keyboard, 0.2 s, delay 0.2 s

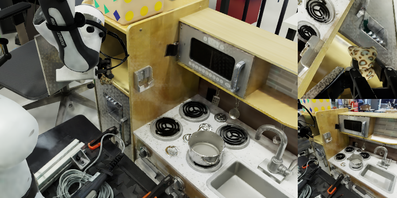R -158 623 889, 35 85 39, -93 27 24, 29. Camera 958, 0 63 77, 100 0 0

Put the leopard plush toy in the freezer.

> d25 f12 w29 i6 e2 l3
